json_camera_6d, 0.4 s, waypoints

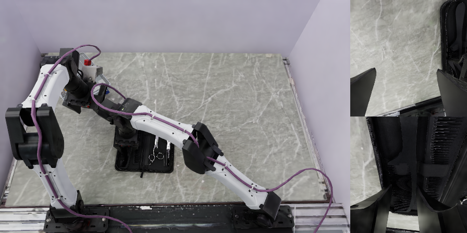R -182 120 1014, -15 40 90, 99 9 12, 34. L -306 -21 976, 18 36 92, 96 14 -24, 88. Camera 960, 4 -51 -86
{"right": {"position": [-0.182, 0.120, 1.014], "rotation": [0.031, -0.913, 0.408, 0.988, 0.089, 0.124], "gripper": 0.034}, "left": {"position": [-0.306, -0.021, 0.976], "rotation": [0.213, -0.924, 0.318, 0.960, 0.138, -0.244], "gripper": 0.088}}

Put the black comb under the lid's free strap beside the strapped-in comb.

{"right": {"position": [-0.182, 0.120, 1.012], "rotation": [0.030, -0.914, 0.406, 0.987, 0.092, 0.132], "gripper": 0.049}, "left": {"position": [-0.306, -0.020, 0.976], "rotation": [0.215, -0.924, 0.317, 0.961, 0.142, -0.238], "gripper": 0.088}}
